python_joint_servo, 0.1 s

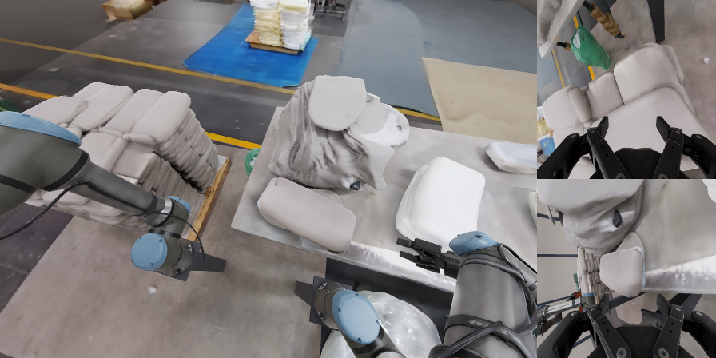R joints -135 -78 -126 -96 136 -38, 230 -498 222, 28 74 -61, -22 -58 -79, 88. L joints 6 -105 -88 -91 66 211, 182 902 239, 40 -19 -90, -83 34 -45, 87. Camera 37 -77 848, 49 13 -86, 25 -97 0
right.servo_j([-2.356, -1.370, -2.192, -1.678, 2.366, -0.663])
right.gripper.move(0.088)
left.servo_j([0.103, -1.835, -1.533, -1.588, 1.158, 3.686])
left.gripper.move(0.087)

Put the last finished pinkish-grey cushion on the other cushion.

left.servo_j([0.148, -1.941, -1.448, -1.495, 1.150, 3.550])
